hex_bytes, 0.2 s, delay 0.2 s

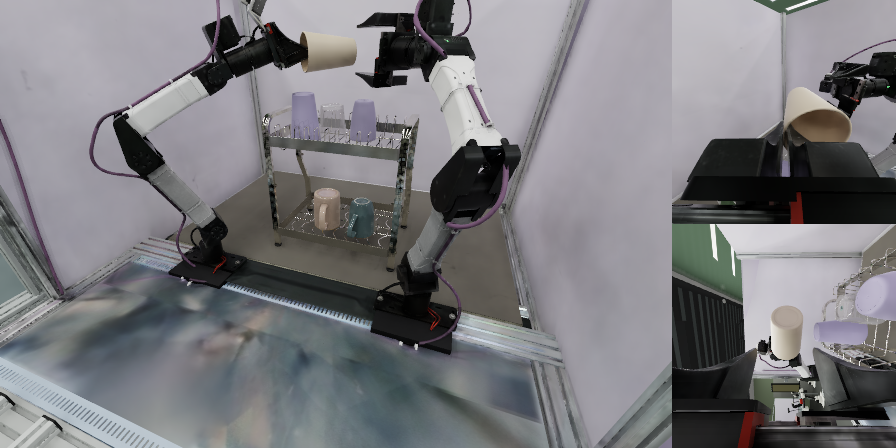R 64 15 823, -50 -1 86, 0 100 1, 92. L -73 16 891, 90 -34 28, 30 0 -95, 5. Camera 584, 0 51 86, 100 0 0

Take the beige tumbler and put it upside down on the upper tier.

7F27F88738008008000138097FC805802816815FFF
